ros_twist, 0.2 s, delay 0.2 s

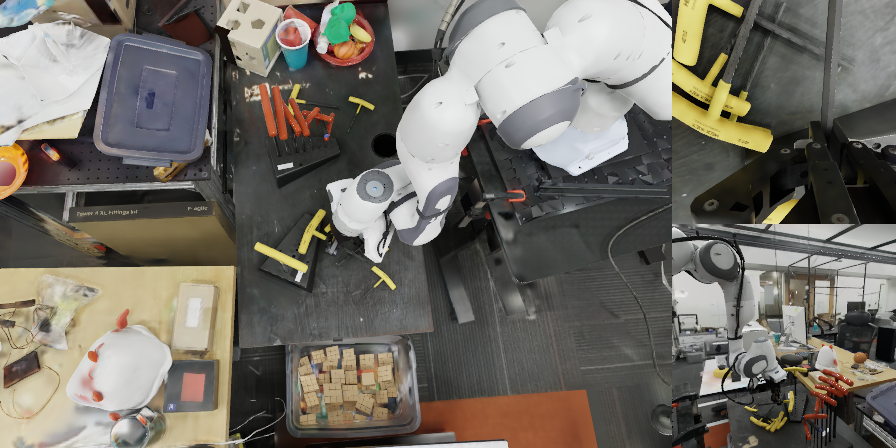R 566 53 69, 26 0 -97, 64 75 17, 8. Camera 646 347 1272, -8 -27 -96, -96 28 0

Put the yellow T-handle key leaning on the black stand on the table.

twist: {linear: {x: -0.001, y: -0.004, z: 0.000}, angular: {x: 0.01, y: -0.02, z: -0.02}}
gripper: {position: 0.000}
